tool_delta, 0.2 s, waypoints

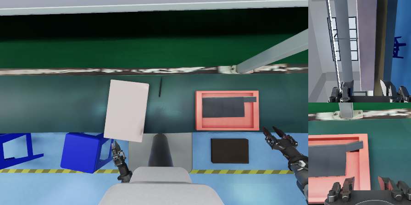R 510 730 -104, -1 82 57, 100 0 0, 48. L -249 832 -209, -35 -1 94, 0 100 1, 55. Camera 849, -4 100 2, 100 4 0

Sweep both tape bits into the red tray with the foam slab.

done
